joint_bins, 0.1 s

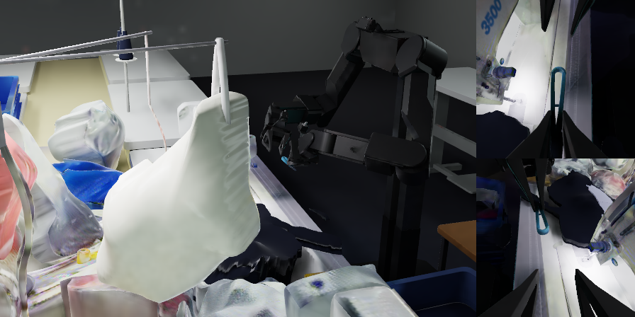R joints -15 27 22 -95 -13 57 14, 384 -69 160, 29 87 -40, 94 -19 28, 40. L joints 29 -38 -47 103 27 -40 -35, 375 65 160, 27 -70 -66, -95 -7 -31, 12. Camera 1052 1840 859, -25 -91 -34, -96 27 0

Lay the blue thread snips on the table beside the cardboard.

133 125 125 126 126 122 133 102 123 122 132 129 133 131 128 0
